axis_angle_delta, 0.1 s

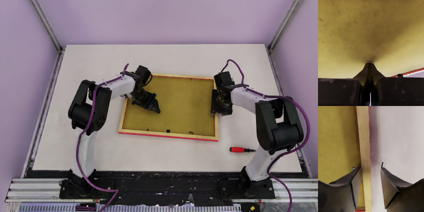R 333 -239 29, 36 -5 -93, -11 -99 1, 33. L 347 40 24, 2 -33 -94, 84 -51 20, 0. Camera -178 16 968, 50 1 -86, 0 -100 -1

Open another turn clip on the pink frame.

right position: -3.9 0.8 1.4; rotation: 0.15 0.95 0.26 7.6; gripper: 3.8
left position: -0.9 1.5 -2.4; rotation: 0.92 0.38 0.00 5.0
